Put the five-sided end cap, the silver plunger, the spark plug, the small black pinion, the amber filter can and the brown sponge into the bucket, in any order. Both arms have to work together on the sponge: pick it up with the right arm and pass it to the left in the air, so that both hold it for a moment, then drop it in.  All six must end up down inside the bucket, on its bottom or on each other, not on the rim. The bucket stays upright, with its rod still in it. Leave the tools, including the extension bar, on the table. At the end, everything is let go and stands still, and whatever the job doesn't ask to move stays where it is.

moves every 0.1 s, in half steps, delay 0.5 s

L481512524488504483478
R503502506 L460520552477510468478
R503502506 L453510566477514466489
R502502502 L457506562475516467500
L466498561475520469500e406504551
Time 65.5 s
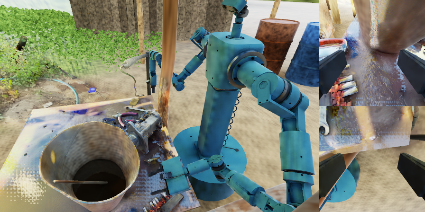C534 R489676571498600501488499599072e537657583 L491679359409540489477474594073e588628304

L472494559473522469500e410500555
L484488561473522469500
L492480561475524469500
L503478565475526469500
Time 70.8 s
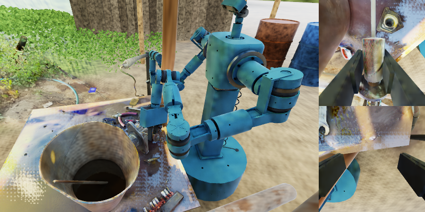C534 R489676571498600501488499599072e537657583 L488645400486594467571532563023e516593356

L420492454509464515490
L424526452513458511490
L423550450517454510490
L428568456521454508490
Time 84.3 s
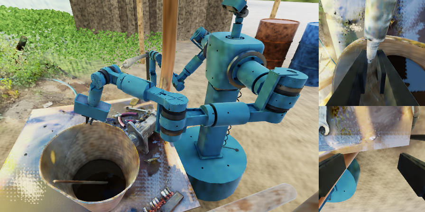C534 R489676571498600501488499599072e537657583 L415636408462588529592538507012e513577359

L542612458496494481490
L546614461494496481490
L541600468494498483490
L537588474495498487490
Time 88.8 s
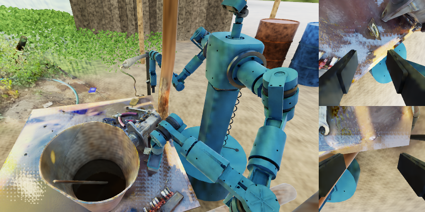C534 R489676571498600501488499599072e537657583 L497668384497586551519450585040e560608304

L502506504
L500500500
hold
L494514517510486499500
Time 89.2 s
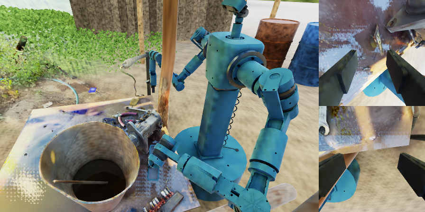C534 R489676571498600501488499599072e537657583 L492684391492580560503440580040e562617307

L490528537521470496500
L494538542521472494500
L492540541519478496500
L493534531513484495500
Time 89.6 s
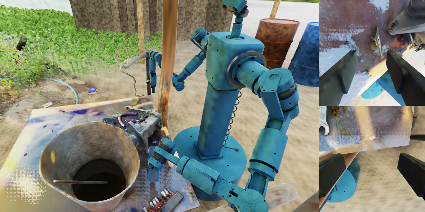C534 R489676571498600501488499599072e537657583 L492685391492580560502440580040e563620308

L496526524510488497500
L499512514506492499460
L502504502500498498460
L500500498500500500474
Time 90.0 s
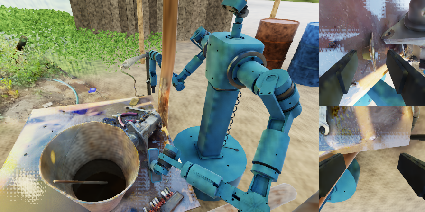C534 R489676571498600501488499599072e537657583 L489691400480570569485429568040e567625310

L500500500500500500489
hold
hold
hold
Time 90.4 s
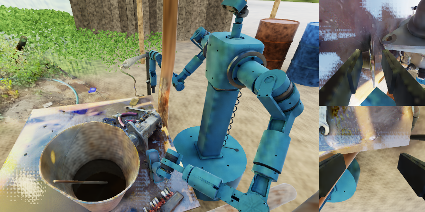C534 R489676571498600501488499599072e537657583 L488695403477567571480426564011e569629311

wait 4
L504480500502500498498
L508460503504500496498
L508444501509500495498
L510432501511500495498
L510420501509500493498
L512414501511500491498
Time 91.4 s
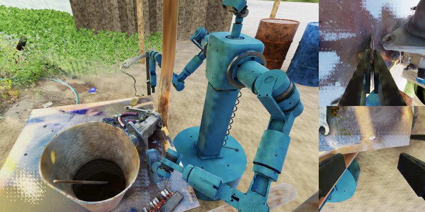C534 R489676571498600501488499599072e537657583 L489693404478567571480426564003e569629311

L504450500506500497498
L500490498
L500498500
hold
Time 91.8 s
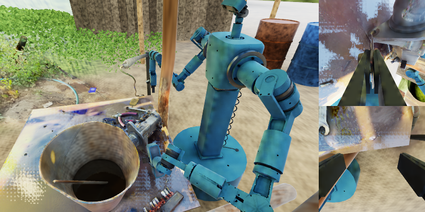C534 R489676571498600501488499599072e537657583 L491679404482563576475423558003e569625308

hold
L506444501506498497498
L510386501513498491498
L497370494513496495498
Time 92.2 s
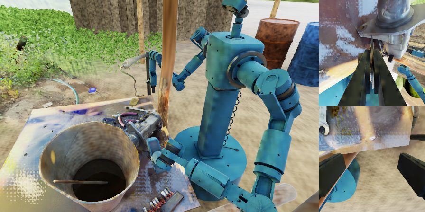C534 R489676571498600501488499599072e537657583 L492672404483561577474421556003e569621306

L487370489512494499498
L466378478509492507498
L445384470505490513498
L429396463498490516498e472474501
L418406453494488519498e469474505
L413428445488486521498
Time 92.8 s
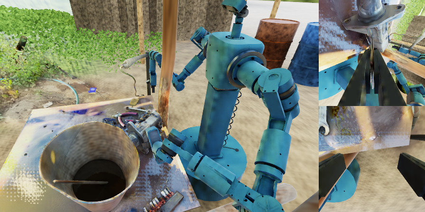C534 R489676571498600501488499599072e537657583 L492646403483554583468418547003e567615303

L410448436482486522497
L416476433476488520497
L423500430470490515497
L436530433465492508498
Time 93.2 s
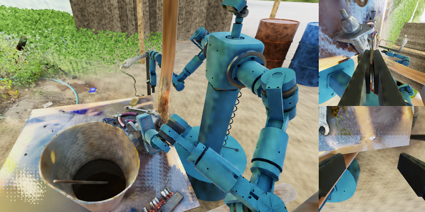C534 R489676571498600501488499599072e537657583 L478624395470552580474415545003e563608301

L448552436462494502498
L460580438459498492498
L468604438457498486497
L475612447457498486497e458506536
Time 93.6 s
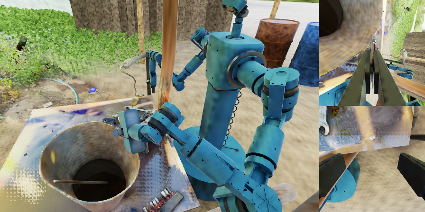C534 R489676571498600501488499599072e537657583 L459619379455560566481421559003e557601303

L481618452457500484497
L477622466459502486498
L473622473459504490498
L469608489466508495498
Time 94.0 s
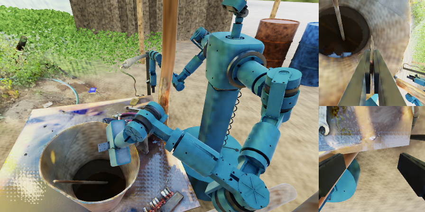C534 R489676571498600501488499599072e537657583 L450636365457579543476444580003e549597307

L466592503472510499498
L473568507480508502498
L481548510488506503498
L489524505494502501498
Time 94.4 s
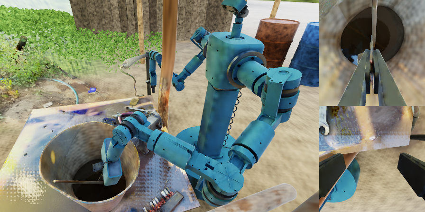C534 R489676571498600501488499599072e537657583 L444662355466593514473476593003e540600316

L498506500
hold
hold
L500498500500502500514
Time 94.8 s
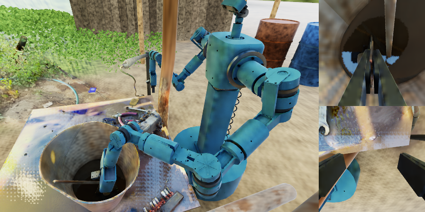C534 R489676571498600501488499599072e537657583 L438678356465594501478491597003e534604325

L500498500500500500512
L500500500500500500505
hold
hold
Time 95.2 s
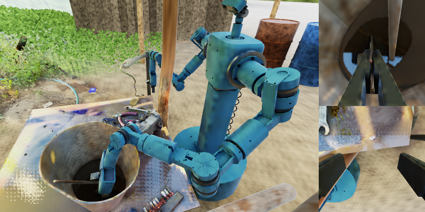C534 R489676571498600501488499599072e537657583 L438678356465594500479492597003e533605326

hold
L488480517496506504500
L478460534493514507500
L466438555489522513500
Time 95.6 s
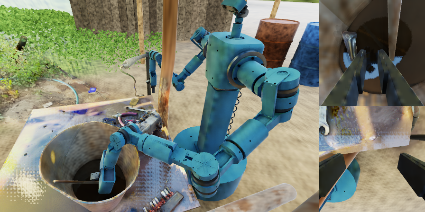C534 R489676571498600501488499599072e537657583 L438678356465594500479492597015e533605327

L459420566484526516500
L456410578482528518540
L455406584482528518540
L461406588480530518536
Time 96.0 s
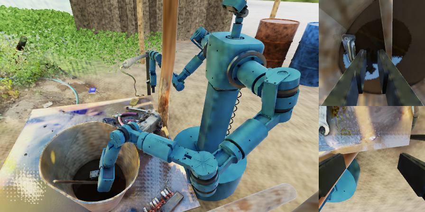C534 R489676571498600501488499599072e537657583 L435674359463593500484494599015e531603328

L463406591480530520520
L468408595480530520505
L472412598478530520500
L477422604476532520500
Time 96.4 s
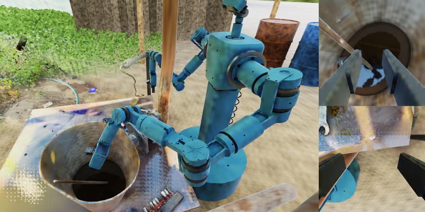C534 R489676571498600501488499599072e537657583 L426656375450587497505506600044e525595335

L483432611474532517500
L491462608477530512500
L498490602479528506500
L506530603484526500500
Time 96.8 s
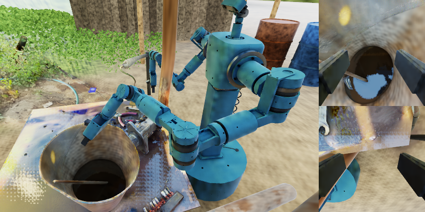C534 R489676571498600501488499599072e537657583 L418636395437578496525525594064e518587345

L511562610488524495500
L516590594497518488500
L520606580504512482500
L520618558510504479500
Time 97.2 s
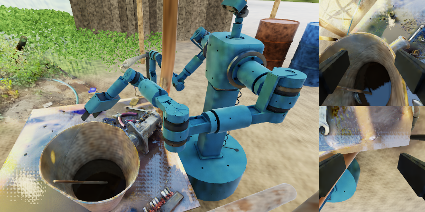C534 R489676571498600501488499599072e537657583 L416627419430571499543544579064e514582359

L521624546515498475500
L522630522521490474500
L521632508525482472500e519576530
L514626497525482476500
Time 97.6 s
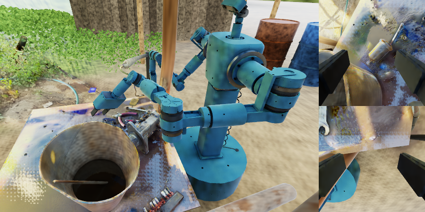C534 R489676571498600501488499599072e537657583 L418644439436576506557542571064e512587373

L510616497524482480500
L502588496517488488500
L496562500515492495500
L498532500508496499500
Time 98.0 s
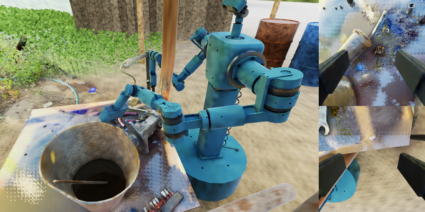C534 R489676571498600501488499599072e537657583 L422672444451586514557519580064e514600382

L502508500
hold
hold
hold
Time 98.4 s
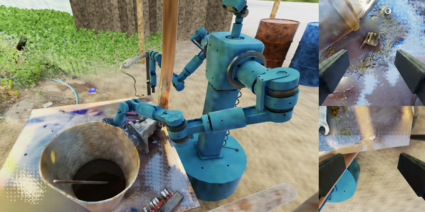C534 R489676571498600501488499599072e537657583 L423691444457587524551502586064e518611386

L483522512509502507500
L465544525519506514500
L469544523516506520500
L472536521513504526500
L478530516509504527500
L485524513508502525500
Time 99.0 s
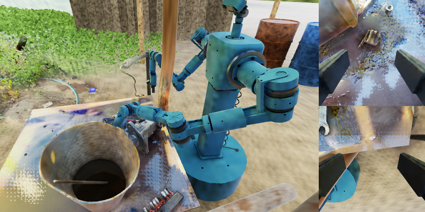C534 R489676571498600501488499599072e537657583 L420694446454585528551500586064e520614389

L495516506505502513460
L502506500502498500460
L500500500500500500460
L500500500500500500462
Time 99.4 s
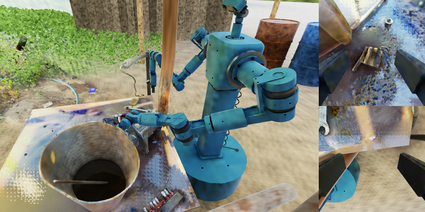C534 R489676571498600501488499599072e537657583 L413701451441571538555501583064e525621396

L500500500500500500463
L500500500500500500463
hold
hold
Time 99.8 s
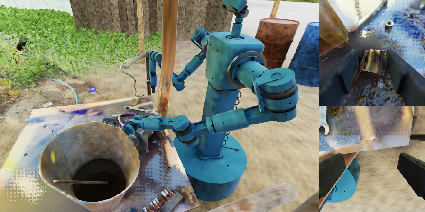C534 R489676571498600501488499599072e537657583 L413703451437567540556503583038e527625397

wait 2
L498474504492504495490
L495448510485508488490
L491414509477508488490
L493392507473506485490
L490376497471504489490
L490366495473502493490
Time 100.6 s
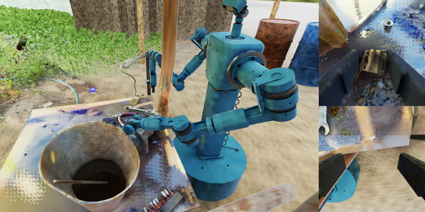C534 R489676571498600501488499599072e537657583 L414702452440570539556503582038e525621398

L488366481474502499490e475408506
L485368472478500502490
L481376454478500504490
L479380448479500506490
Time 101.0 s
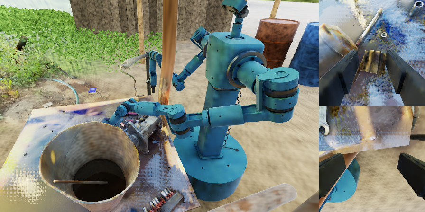C534 R489676571498600501488499599072e537657583 L412681452450582526561512579038e519606400

L480394436479502504490
L476402421479502506490
L481426412481502504490e490452459
L484446400482500500490
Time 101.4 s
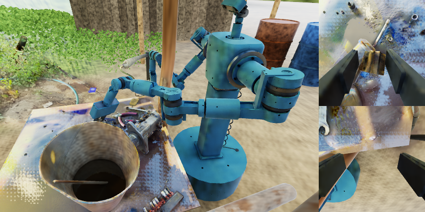C534 R489676571498600501488499599072e537657583 L410653446450586511562526574038e514588401

L490478404486500497490
L495506415490500495490
L503544412495500489490
L511570411497502486490
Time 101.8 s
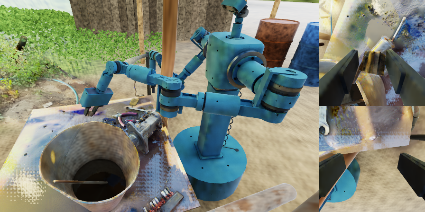C534 R489676571498600501488499599072e537657583 L406633430448585498562539568037e512577397

L517590417502504484490
L522604426506504484490
L527612436508506485490
L528616445507510487490
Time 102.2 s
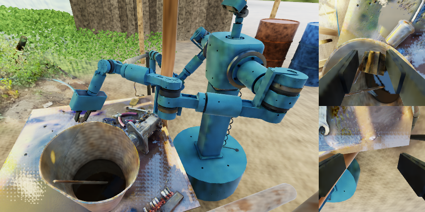C534 R489676571498600501488499599072e537657583 L405634410452587492564542564037e511576388

L529618451509508489490
L533620457511508491490
L532606465511506493490
L528592467511504495490
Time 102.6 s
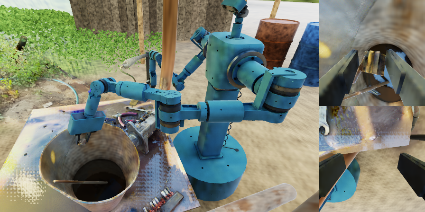C534 R489676571498600501488499599072e537657583 L409655393462593496572532562037e512586378

L521568476508502499490
L514548483506500499490
L509526491e506518505
L502506502e503508492
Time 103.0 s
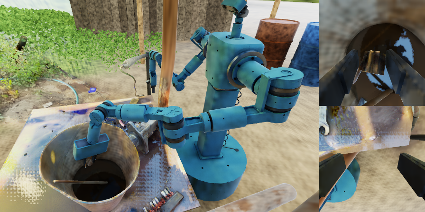C534 R489676571498600501488499599072e537657583 L416680383469595505578522559037e514598372

hold
Le503506488
Le503506486
Le503508486
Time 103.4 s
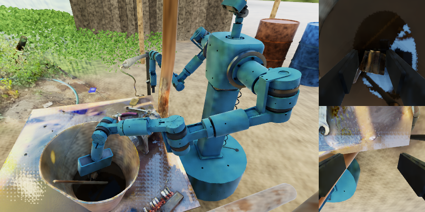C534 R489676571498600501488499599072e537657583 L419691380470595510579519559037e516604370

Le503508488
Le503508488
Le503508486
L500498500500500500514e502500482
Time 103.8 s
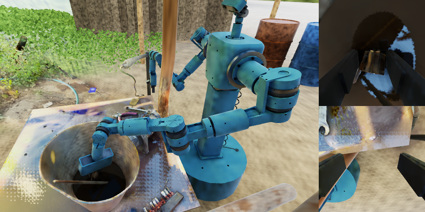C534 R489676571498600501488499599072e537657583 L419691380470595511579518559037e516604371

L500500500500500500512e502500482
L500500498500500502508e503504488
Le503504488
L502502504e498496504
L500500504e497496508
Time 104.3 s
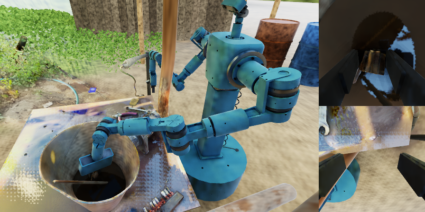C534 R489676571498600501488499599072e537657583 L419691381470595511579518559040e516604370

L491474513500496502500
L480450522498494502500
L467422527495492506500e486458515
L458400536495488512500e486448503
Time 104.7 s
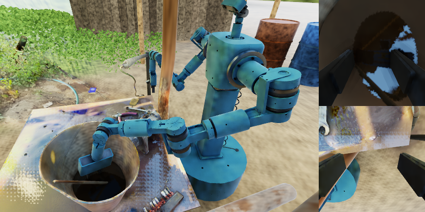C534 R489676571498600501488499599072e537657583 L419691379469595510578519559049e516604369

L456388536491490513460
L456382542490490515460
L457380550488494521470e490444515
L460382554484496522486
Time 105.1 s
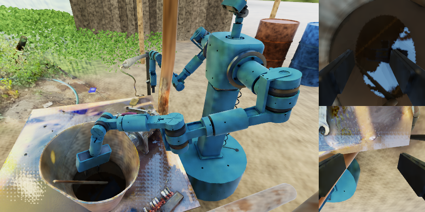C534 R489676571498600501488499599072e537657583 L415681384467594507575522562049e514599372

L465390569479502526500
L467396583473508529500
L476422592467518529500
L483446605465526529500
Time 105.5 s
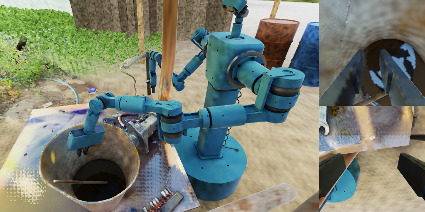C534 R489676571498600501488499599072e537657583 L405656391455589495566537565009e512587376

L496478598465530525500
L505502593464532520500
L515532572469526513500
L523552555473522509500
